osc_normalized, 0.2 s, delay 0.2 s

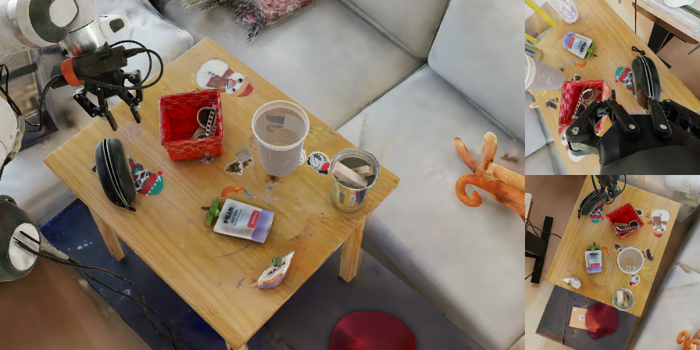R 593 216 135, -15 -48 -87, -70 67 -25, 48. Camera 134 -441 1180, 42 29 -86, 57 -82 0

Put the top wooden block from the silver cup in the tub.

[0.117, -0.276, 0.073, -0.058, -0.260, -0.275, 0.18]
